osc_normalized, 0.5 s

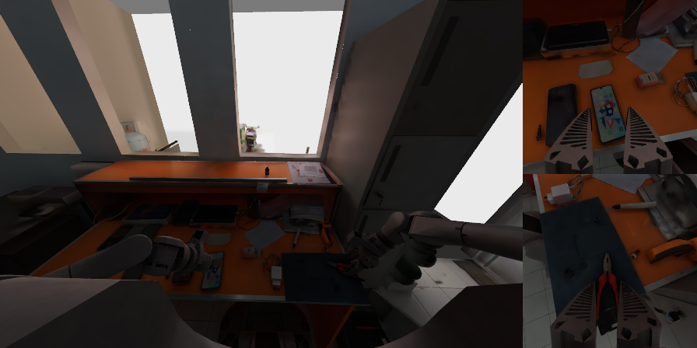R 191 -372 26, 13 32 -94, 93 -37 0, 52. L 171 247 83, 48 -8 -87, -15 -99 1, 81. Base. Camera -232 24 735, 89 1 -46, 1 -100 0

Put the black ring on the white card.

[-0.003, 0.005, -0.004, 0.000, 0.000, 0.000, 1.00, 0.065, -0.473, -0.006, -0.011, -0.031, -0.225, -0.20, 0.000, 0.000, 0.000]
